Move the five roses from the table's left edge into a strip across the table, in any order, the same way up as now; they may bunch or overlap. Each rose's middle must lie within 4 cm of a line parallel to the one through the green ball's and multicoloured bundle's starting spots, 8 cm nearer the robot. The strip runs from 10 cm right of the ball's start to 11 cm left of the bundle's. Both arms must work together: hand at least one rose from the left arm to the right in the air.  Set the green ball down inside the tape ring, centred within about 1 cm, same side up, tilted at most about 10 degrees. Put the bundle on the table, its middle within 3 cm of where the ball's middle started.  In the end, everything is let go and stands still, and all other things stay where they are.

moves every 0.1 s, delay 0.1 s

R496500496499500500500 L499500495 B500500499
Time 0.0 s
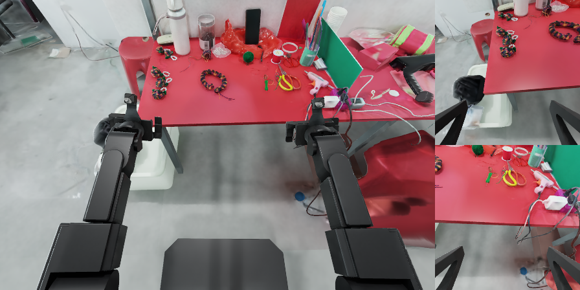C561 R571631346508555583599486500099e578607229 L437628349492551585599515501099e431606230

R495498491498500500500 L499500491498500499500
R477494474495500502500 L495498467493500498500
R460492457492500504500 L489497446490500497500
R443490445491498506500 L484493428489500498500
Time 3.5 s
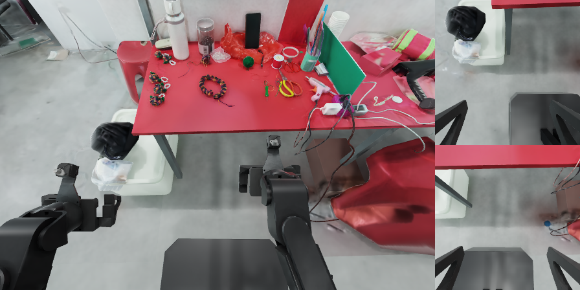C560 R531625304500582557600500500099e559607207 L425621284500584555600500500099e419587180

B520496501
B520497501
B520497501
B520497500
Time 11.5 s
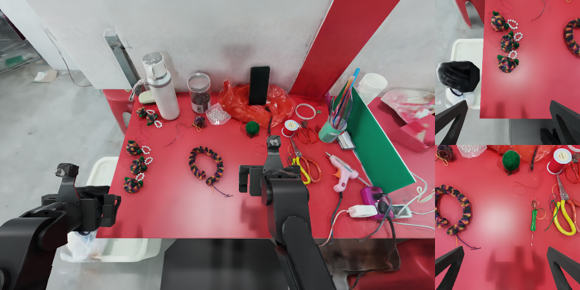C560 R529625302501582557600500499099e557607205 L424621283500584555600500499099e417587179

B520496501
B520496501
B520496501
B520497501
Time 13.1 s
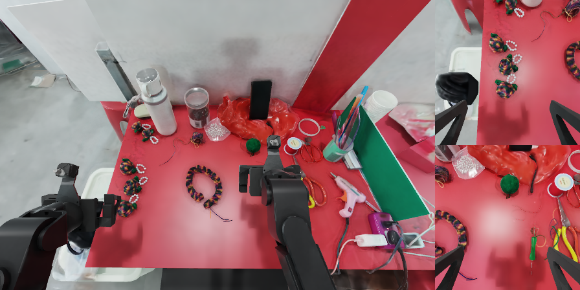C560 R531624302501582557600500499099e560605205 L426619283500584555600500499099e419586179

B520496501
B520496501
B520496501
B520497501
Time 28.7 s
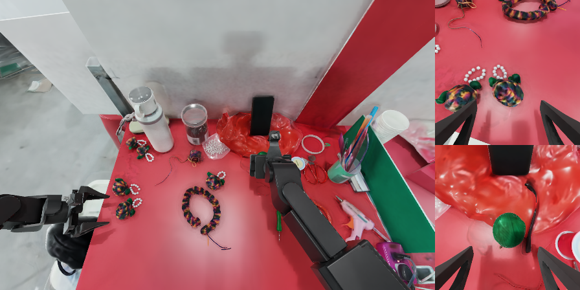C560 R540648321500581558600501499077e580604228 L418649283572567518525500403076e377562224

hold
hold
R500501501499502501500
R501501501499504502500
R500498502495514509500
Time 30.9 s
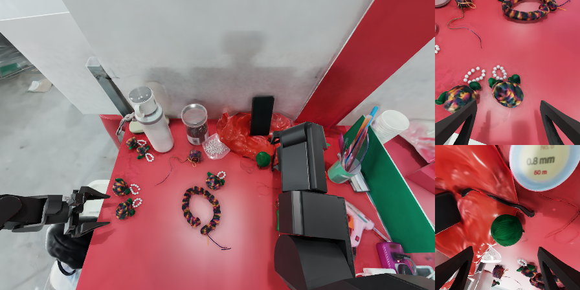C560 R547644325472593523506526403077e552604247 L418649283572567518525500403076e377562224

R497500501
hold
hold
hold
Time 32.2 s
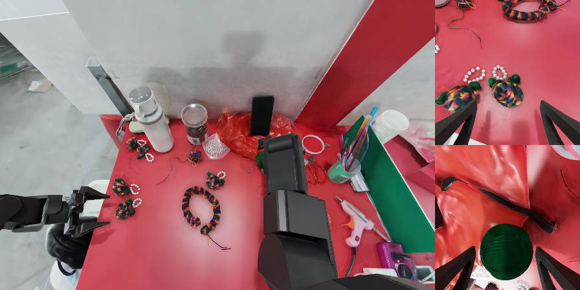C560 R538658328476593526514530406068e544604246 L418649283572567518525500403076e377562224

R510503500500500497492
R506501501500500498492
R504501500500500499492
R503501501501499499492
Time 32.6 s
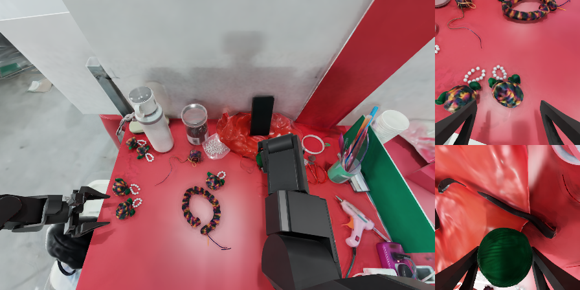C560 R540659328478594526515530406056e546604246 L418649283572567518525500403076e377562224

R504501501501499499492
R504501499500500499492
R504501499500500499492
R501501500500500499495
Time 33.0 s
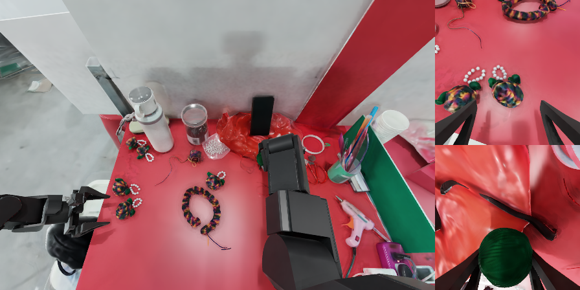C560 R541659329478594527515530406050e546604246 L418649283572567518525500403076e377562224

R501501499500500499495
R500501499500500500506
hold
R500496500500500500507
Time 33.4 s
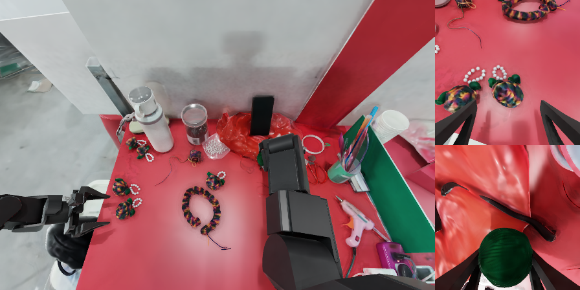C560 R541659329479594527515530406050e546604246 L418649283572567518525500403076e377562224

R500491500
R502478503
R504466506e518500505
R515459513506497490500e527499510
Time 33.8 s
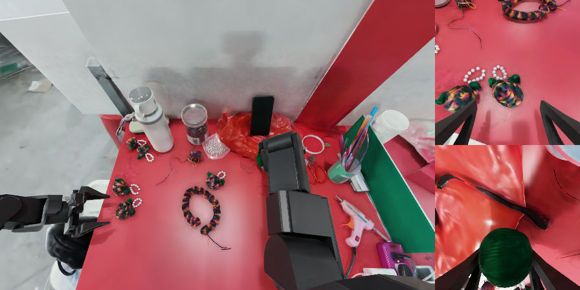C560 R540654327478595523514526405050e550604248 L418649283572567518525500403076e377562224

R524457518507493483500
R534466523509490475500
R543474529512486468500
R548490520509486466500
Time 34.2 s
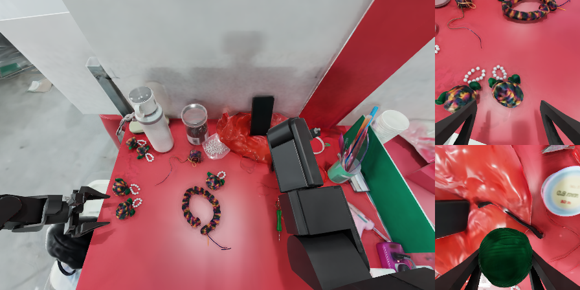C560 R555642334508595531536526411050e561603251 L418649283572567518525500403076e377562224

R550501514508487464500e518501493
R549513507506487465500e513504485
R546526496503488468500
R543529491501492473500
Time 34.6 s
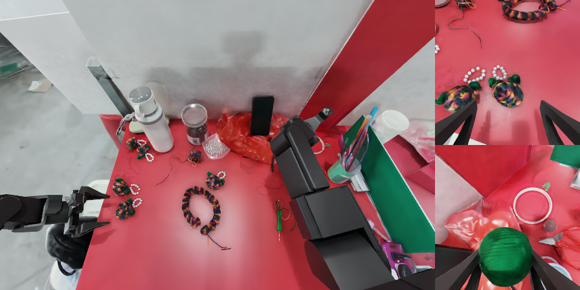C560 R575641342546573550564513424050e569603250 L418649283572567518525500403076e377562224

R536526492500495480500
R519517498499497491500
R510514498498500498500
R509509501
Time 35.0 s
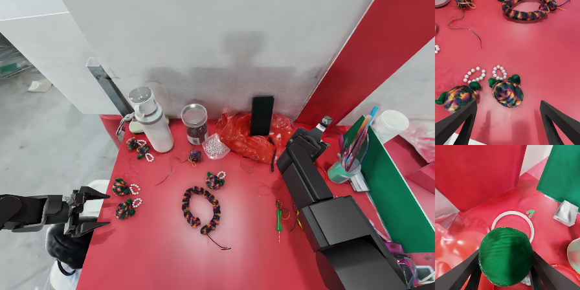C560 R585648341556564554569501428050e572603246 L418649283572567518525500403076e377562224

R508509502
R505506502
R504502504
R503500503
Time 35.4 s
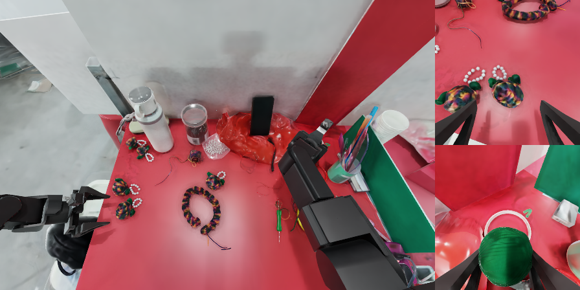C560 R586651341556564553569500428050e572603246 L418649283572567518525500403076e377562224

R502500502
R502500502
R502500502
R502500502
R501499502
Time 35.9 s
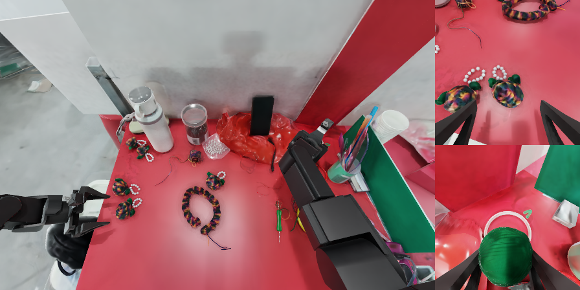C560 R587651341556564552568500427050e572603247 L418649283572567518525500403076e377562224

hold
hold
hold
R501501502 L502504501
R504502504 L503507501500498500500
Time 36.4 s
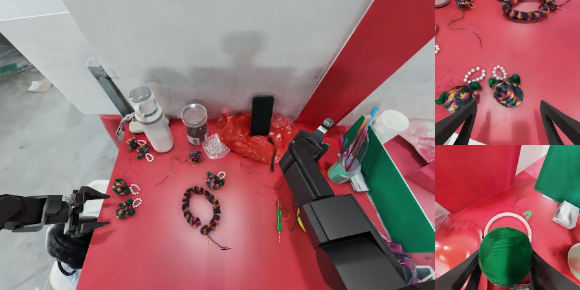C560 R587651341556564552568500427050e573603248 L418649283571568518525500403076e378563224

R510506508 L510515502500496499500
R515510511 L513523502500495499500
R519512511 L515526502500497499500
R519514510 L514526503
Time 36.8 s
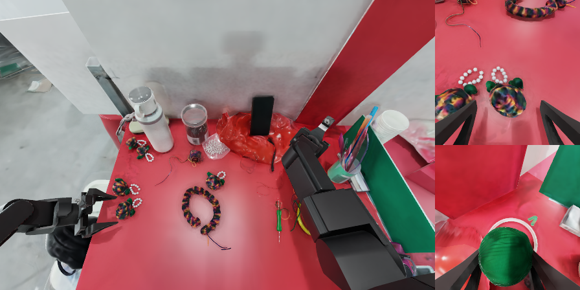C560 R591653346555564553569501427050e573602251 L422657283571567522529501404076e381568224

R513515505 L509517507499499499495
R508516500 L506511507500499500495
R504514498 L500506504500500501492
R501511498 L501502501500500500492
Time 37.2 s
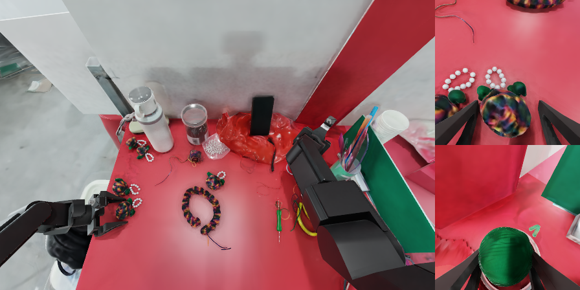C560 R595658348556564553568500427050e574600255 L425662285571567522529501404068e384572226

R498505500 L500500503500500500492
R498503500 L501500502500500499492
L500500503501500500492
L500501503500500500492
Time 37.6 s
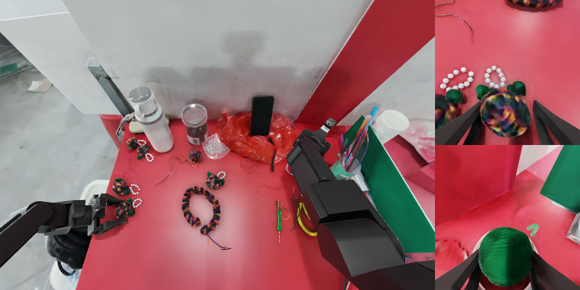C560 R595660348556564552568500427050e574600255 L425662285571567522529500404055e384572226

L501500502500500500492
L500501502500500500492
L501500500500500499492
L500501500500500500492
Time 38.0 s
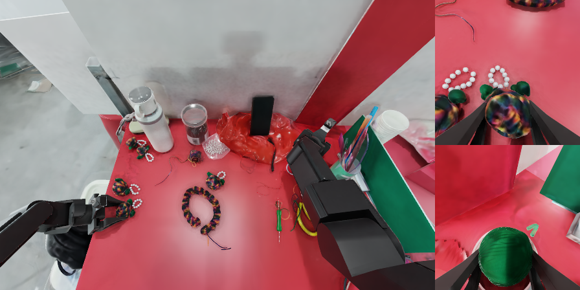C560 R595660348556564552568500427050e574600255 L425662285571567522529501404043e384573226

L500501500500500500492
L501500500500500500495
R498500500 L499497499500500500495
R497501499 L499492500500500500507
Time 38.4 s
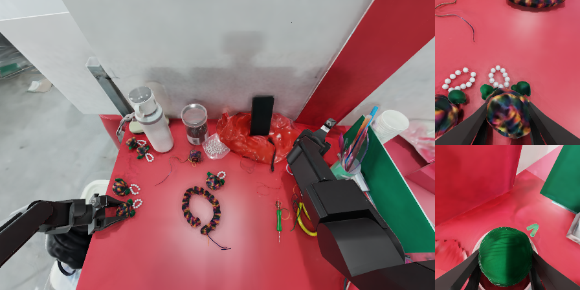C560 R595660348556564552568500427050e574600255 L425662285571567522529501404042e384572226

R496501499 L496482498
R496501499 L496471500
R497500500500499500517 L505468498501504501500
R498500499499499500517 L522467500501508500500
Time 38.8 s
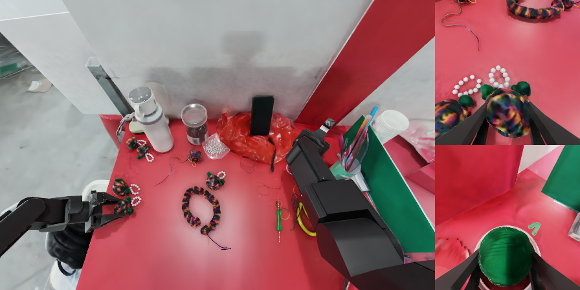C560 R594660348556564552568500427056e573600255 L425655285570569520528500404042e383571225

R499500499499500500511 L554470507502513498500
L572477512502516499500
R497496498 L592480521503517496500
R494493495 L598483522503519495500
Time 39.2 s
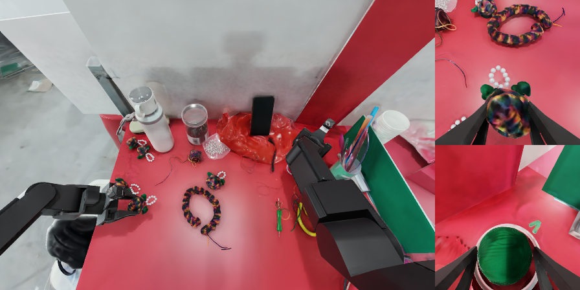C560 R594660347556566551567499426066e573600254 L450647288571570505509498400042e388576231

R485483490502498499500 L596487519502519496500
R478478481501497500500 L593488519502518497500
R469475475501490500500 L590489518501517497500
R466469476503484499500 L586492517500517498500
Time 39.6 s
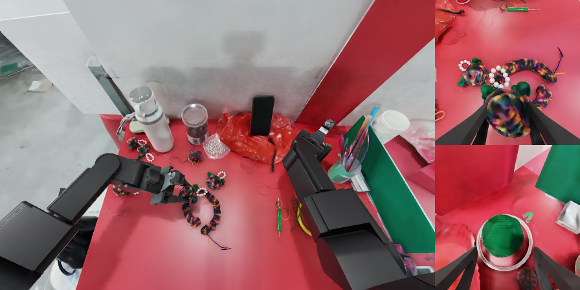C560 R586654340553566553571499430066e576602245 L488643294572568487481501402042e407588249

R469470474505473499495 L571495514500514499500e545503555
R475473472505464498495 L556497512500511500500e536495549
R478479467504457498495 L526502505499507501500
R474481468504452499495 L510505502498502501500
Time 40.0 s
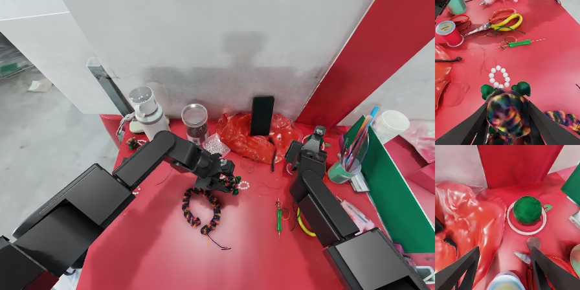C560 R572646330520563575596501473061e591599229 L513640299571566475465502406042e423591266

R474480467504451498495 L502504498
R474482467504450499495e564456491 L500502499e496494507
R473485466503450500495e555456506 Le494493508
R476489465502452499495 L494502501
